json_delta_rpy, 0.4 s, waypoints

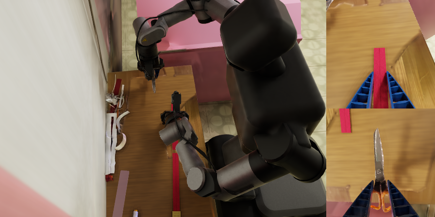R 317 -392 63, -11 11 -99, 99 -1 -11, 29. L 229 -208 11, -5 -71 -70, -100 7 0, 25. Camera 340 468 1214, -4 -51 -86, -100 8 0

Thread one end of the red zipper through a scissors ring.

{"right": {"position": {"x": -8.9, "y": 14.2, "z": 1.4}, "rotation": {"roll": 1.2, "pitch": 3.4, "yaw": -17.9}, "grip": 0.00}, "left": {"position": {"x": -2.1, "y": 1.0, "z": -1.9}, "rotation": {"roll": 0.3, "pitch": 0.3, "yaw": -0.3}, "grip": 0.21}}
